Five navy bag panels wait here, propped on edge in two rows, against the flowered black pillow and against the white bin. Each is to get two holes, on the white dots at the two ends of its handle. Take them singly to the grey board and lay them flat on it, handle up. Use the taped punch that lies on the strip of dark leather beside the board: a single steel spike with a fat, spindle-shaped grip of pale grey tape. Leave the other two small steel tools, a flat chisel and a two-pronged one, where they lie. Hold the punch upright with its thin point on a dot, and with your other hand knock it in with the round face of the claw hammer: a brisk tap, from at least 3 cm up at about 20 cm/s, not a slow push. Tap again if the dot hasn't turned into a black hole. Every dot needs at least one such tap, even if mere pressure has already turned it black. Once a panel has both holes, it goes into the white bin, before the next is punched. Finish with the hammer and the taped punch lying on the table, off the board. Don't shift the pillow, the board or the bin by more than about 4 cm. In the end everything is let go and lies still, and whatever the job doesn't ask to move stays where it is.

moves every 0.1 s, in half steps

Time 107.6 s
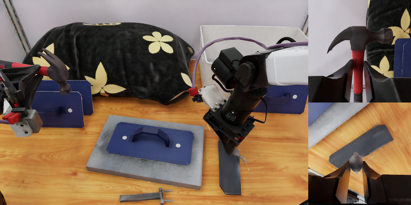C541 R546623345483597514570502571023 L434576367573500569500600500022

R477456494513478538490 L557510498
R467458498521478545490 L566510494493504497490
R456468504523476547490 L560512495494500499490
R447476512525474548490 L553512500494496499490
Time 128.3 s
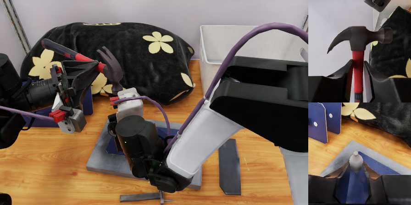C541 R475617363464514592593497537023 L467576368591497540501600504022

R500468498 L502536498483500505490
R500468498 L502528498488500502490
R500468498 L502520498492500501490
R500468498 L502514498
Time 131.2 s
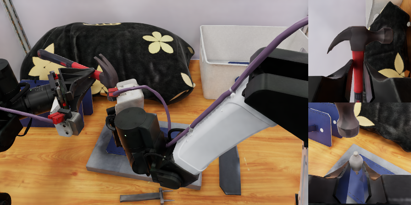C541 R476607359462513592592498538023 L462581369589501546500600497022

R535460437484498491490 L435490492502484500490
R554494451474498480490 L435496490498486500490
R568524463464498472490 L435504490494488501490
R583550474457496463490 L437510489492488501490
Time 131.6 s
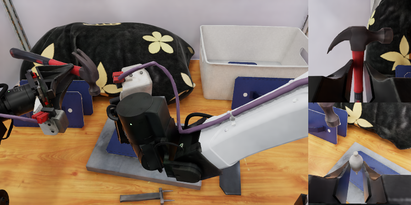C541 R480598353461518590592499540023 L451578369583499555500600501022

R590566479450492459490 L437512489492488499490
R595570484445490457490 L439514487492488499490
R594568482441488458490 L439512489492490499490
R587556478440486462490 L439510489491488498490
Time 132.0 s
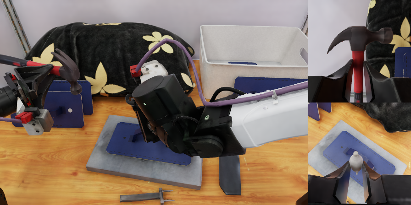C541 R495604352465546581590491543023 L438578369576499565500600502022

R583546474440484464490 L441510489491490498490
R582544472441484466490 L447510489491490498490
R584544468441484466490 L453512488491492498490
R588542467441482466490 L468512490489496496490
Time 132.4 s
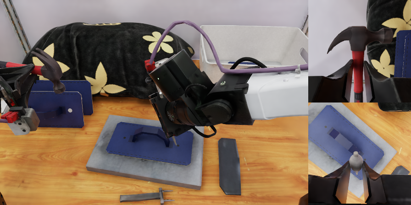C541 R508608352471570566587491549023 L427578369569499572499600502022

R587538465441482466490 L480510492491500496490
R587532465441480466490 L495510493491504496490
R585532464441480466490 L501508494491506496490
R585538464440480464490 L503508495493504495490
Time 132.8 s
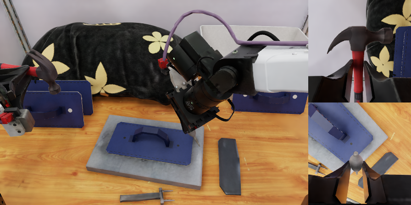C541 R520610351478586547583492555023 L425578368568499573499600501022

R588544461438480463490 L501508496493504495490
R588548457438480465490 L502508498493502495490
R588548457439482467490 L502510498491502496490
R579556455444482470490 L500510498491502496490
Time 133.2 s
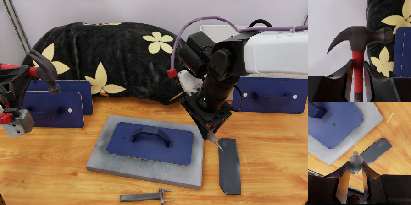C541 R533615350490597524579492561023 L426578368569500572500600501022

R575564455446484473490 L500508498493502497490
R565568455453486476490
R555566459458488481490
R547560459463490485490 L502496500
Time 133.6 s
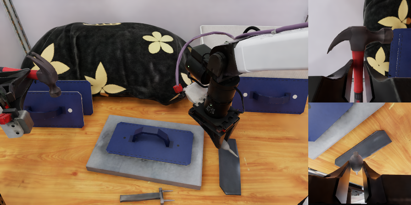C541 R541623348499600509575495566023 L426580367569501572502600497022

R539558458467492486490 L502494500
R531552460472496489490 L500492502
R524548465476496492490 L500492502
R521542470480498493490 L500492502
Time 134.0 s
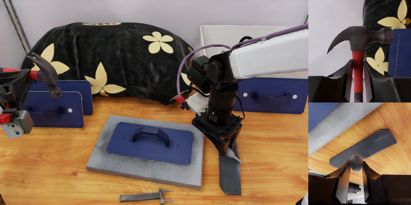C541 R544629346503600502573496569023 L426580367569501572502600497022

R517538472482500493490 L500492502
R515534473483500495490 L500492500
R513534473483502495490 L500492500
R513534471483502495490 L500492502
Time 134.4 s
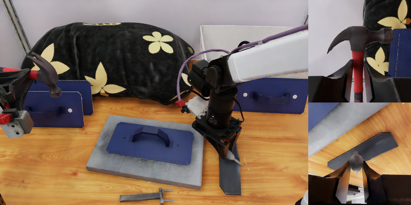C541 R544631346503600501572497569023 L426580367569501572502600497022

R513536471483502495490 L500492500
R515530471483502495490 L500496500
R515526471483502495490
R513520471485502495490
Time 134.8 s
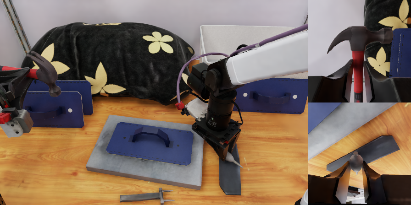C541 R544633346503600501572497569023 L426579368569501572501600498022

R513518471483502495490
R515518469483502495490
R515518469483502495490
R513516471485502495490
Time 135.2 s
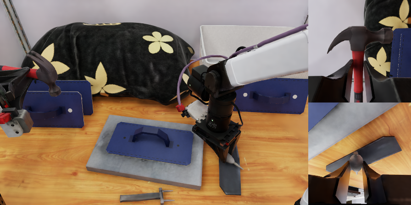C541 R545635345504600499572498569023 L426579368570501572501600498022

R510508478487500496490
R505502485494500499490
R504502487494500499490
R504502487494500499540
R504502487494500499540
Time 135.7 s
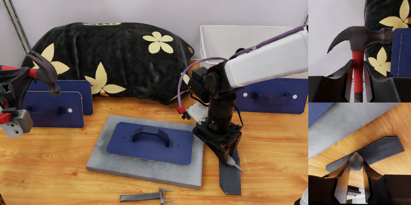C541 R546635344505600496573499569043 L426579368570501572501600498022

R504502487494500499539
R502498498498500498506
R499496504
R499498506
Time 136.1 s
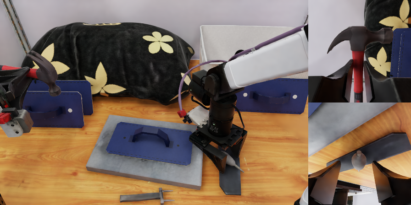C541 R546636342506600493573501569065 L426579368570501572501600498022

R498498509
R498498509
R498482509
R498464509
R488438512507496505500
R477414517510494510500
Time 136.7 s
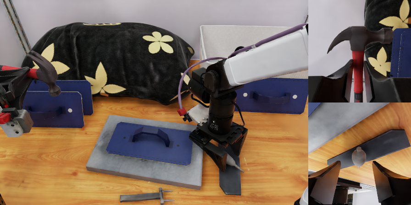C541 R546633342506600492572501569065 L426579368570501572501600498022

R455414521517484523500
R437422522522478532500
R422442521523470538500
R411452523524466542500
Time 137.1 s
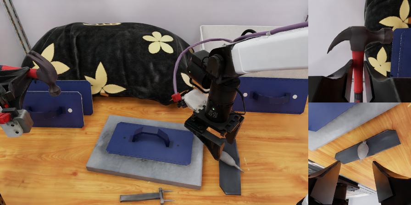C541 R540624344495600499566504575065 L426579368570501572501600498022

R404456530527466546500
R396454542532466551500
R391450547535464555500
R387448548535464557500
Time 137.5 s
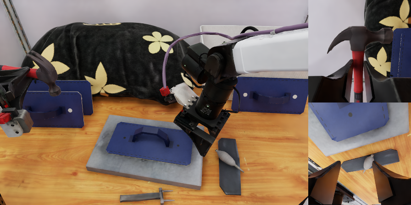C541 R529621347477597504553509584065 L426579367570501572501600498022

R385448548535462557500
R384446546537462556500
R386444544537464556500
R394446540534466553500
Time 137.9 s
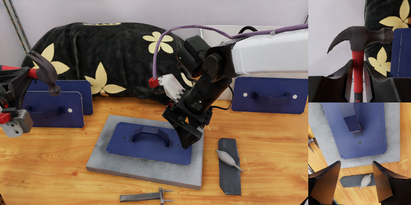C541 R517618351456590509538509592065 L426579367570501572501600498022

R409450533531470547500
R422460527526474540500
R430470519523478534500
R438476516520482529500
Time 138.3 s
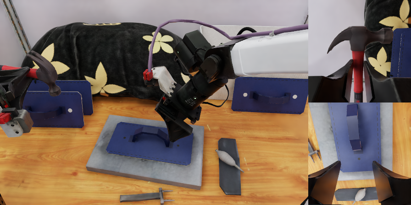C541 R509616355444582511528506596065 L426579367570501572501600498022

R443482513517484525500
R449484511517486523500
R457486510514488520500
R461492507512490518500
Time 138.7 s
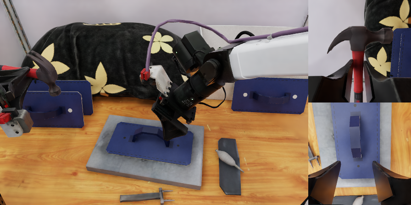C541 R505615356438578512524504597065 L426579367570501572501600498022

R461496507509490517500
R461500507509490517500
R464500505509490515500
R468496504508492513500
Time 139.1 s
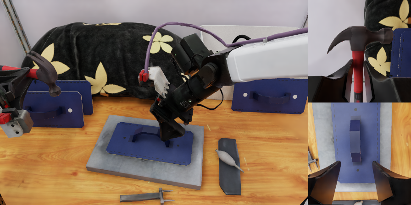C541 R503617356436576512523504597065 L426579367570501572501600498022

R472490503508492511500
R472488505508494511500
R474490503506494511500
R476490504506494511500
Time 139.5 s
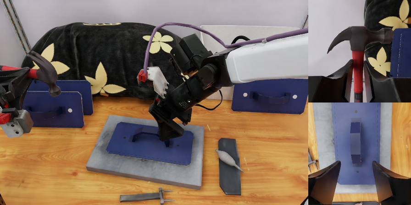C541 R503616356436576512522503598065 L426579367570501572501600498022

R478492504506494509500
R486494503503496507500
R492498501
hold
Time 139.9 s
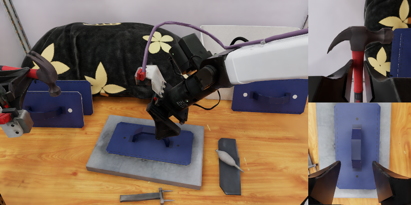C541 R500615357432572512519502598065 L426579367570501572501600498022

hold
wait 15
R498504500
R494508503
R483520507
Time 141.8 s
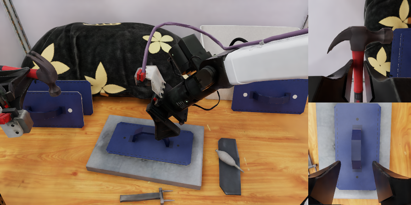C541 R500616357432572511519502598065 L426579367570501572501600498022

R476524511
R474518513
R470508514507500503500
R471500518509502504500
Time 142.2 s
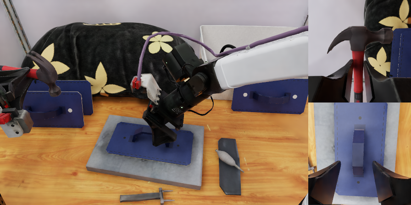C541 R497621356433574508517504598065 L426579367570501572501600498022

R471500518509502504500
R473502517507504503500
R475500519505506503500
R475498517507506503500
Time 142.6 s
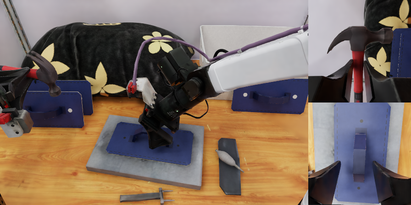C541 R495624356433574508516504599065 L426579367570501572501600498022

R475496517507506505500
R475490517507506505500
R481488518507506505500
R485488519507506505500
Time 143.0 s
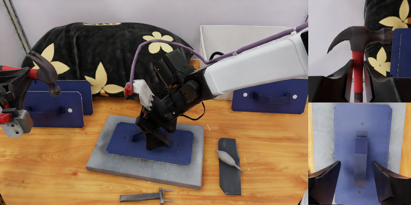C541 R493625356433574508516504599065 L426579367570501572501600498022

R487486519507506505500
R487486517507506505500
R489488516505504503500
R490488514505504503500
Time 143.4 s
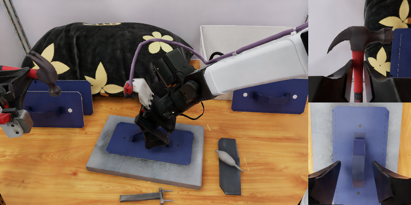C541 R493625357433573510517503598065 L426579367570501572501600498022

R492490512
R494490509
R493490507
R495490505
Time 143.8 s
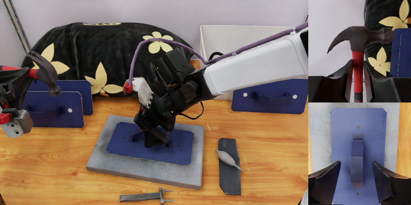C541 R492624358433573512519502598065 L426579367570501572501600498022

R496492503
R498494502
hold
hold
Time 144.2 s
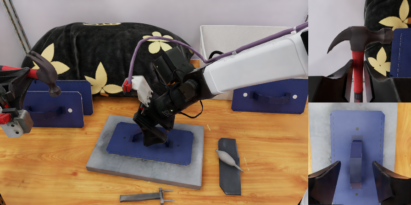C541 R492624358432573512519501598065 L426579367570501572501600498022

R500500498500500500460
R500500498500500500460
R502500498500500500460
R502500500500500500473
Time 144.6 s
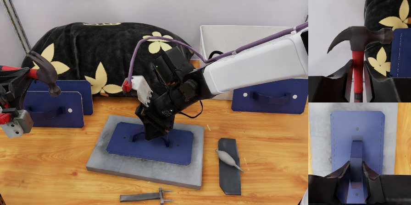C541 R492623358432573512518501598021 L426579367570501572501600498022

R502500500500500500478
R502500500500500500481
R502500500500500500481
R502500500500500500481
R506492499
R510482498
R520456498
R530432496
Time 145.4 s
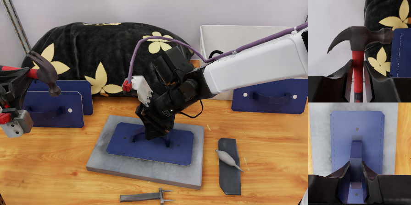C541 R492623357433573511519502598020 L426579367570501572501600498022

R538408495
R540392499
R534408496
R528434489498494502490
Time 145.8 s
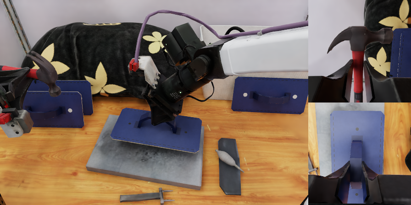C541 R497609359432572515521499598020 L426579367570501572501600498022

R519466484496494501490
R513482483494494499490
R508484488496494501490
R505480493499494504490
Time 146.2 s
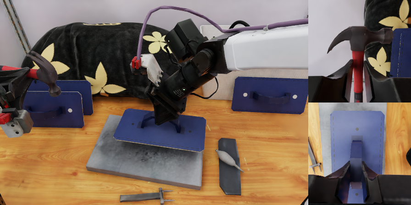C541 R499609358434574512520502598020 L426579367570501572501600498022

R501480496501494504490
R501480496501496504490
R502482498
R500484498
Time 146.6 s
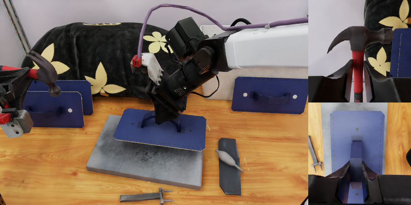C541 R499607357433574511518502598020 L426579367570501572501600498022

R500488498
R500492500
hold
hold
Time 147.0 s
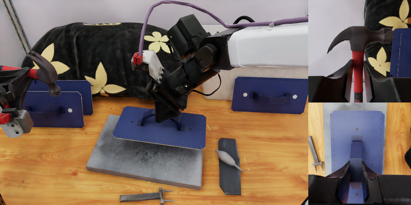C541 R499606357432573511518502598020 L426579367570501572501600498022

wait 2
R509500502502504500490
R519496503502506502490
R541486503502516502490
R563482500505522503490
R581486497502528502490
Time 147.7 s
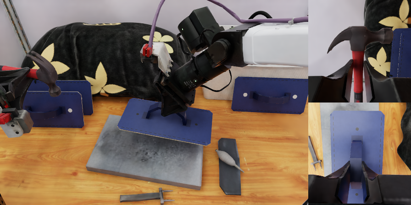C541 R504601359431570518524498597020 L426579367570501572501600498022

R589492496500532500490
R589494500498534500490
R591500497496536499490
R591504497496536499490
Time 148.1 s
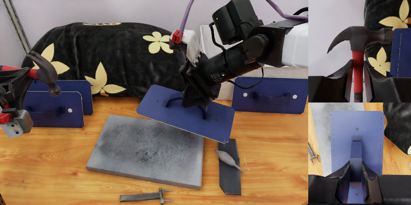C541 R517594360431566532538495592020 L426579367570501572501600498022

R591504495496536499490
R591504495496536499490
R591504497494536499490
R591506497494536499490
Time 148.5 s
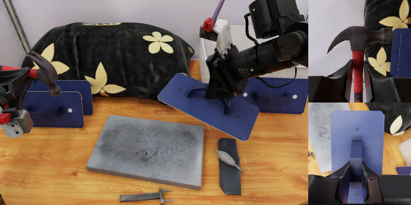C541 R531588361436562546553492584020 L426579367570501572501600498022

R591508497492536499490
R588508494490534502490
R584508492490534502490
R582506493491532504490
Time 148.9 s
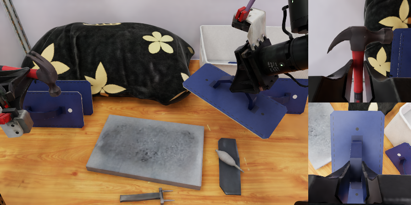C541 R546584362446560559568491572020 L426579367570501572501600498022

R578502494493530505490
R567498508495530507490
R557494522497528507490
R533492549497526507490
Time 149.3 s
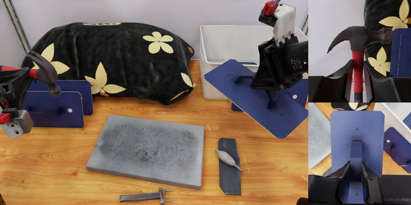C541 R557582362455559567579492561020 L426579367570501572501600498022

R522488573499528508490
R516490595501532508490
R518494609503536506490
R517488615507538505490
